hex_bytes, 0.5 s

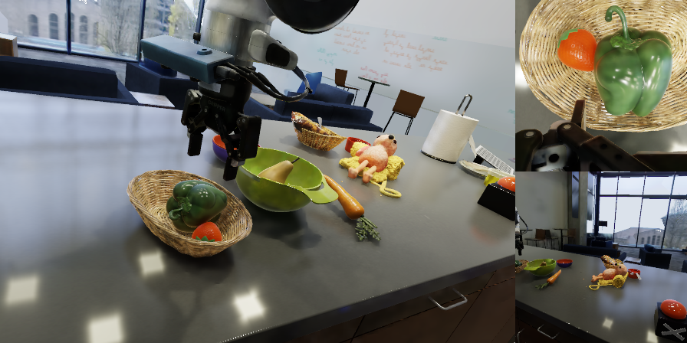R -30 197 444, 0 100 0, -72 0 69, 87. Camera 314, 9 39 92, 97 -23 0

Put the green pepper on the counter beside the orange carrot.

7D9823A2E81780977A005
